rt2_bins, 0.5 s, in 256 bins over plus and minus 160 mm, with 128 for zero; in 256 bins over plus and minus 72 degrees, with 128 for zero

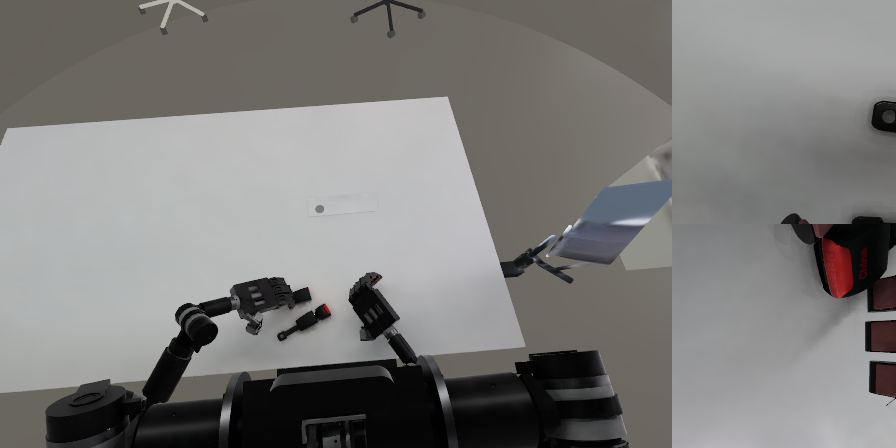R 360 -151 26, 27 59 -76, 95 -28 12, 69, tips -28 90 163, -16 161 187, -20 185 163, -19 204 135. L 324 255 87, -64 -46 -62, -73 12 67, 117, tips -34 -92 163, 51 -217 211, 51 -241 184, 47 -262 153. Camera 50 -15 1438, 42 -2 -91, -8 -100 -2

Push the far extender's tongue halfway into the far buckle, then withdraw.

0 132 128 126 128 128 128 180 128 128 127 125 117 118 113 96 102 114 97 104 131 103 125 128 128 132 11 128 128 128 128 128 128 128 128 128 128 128 128
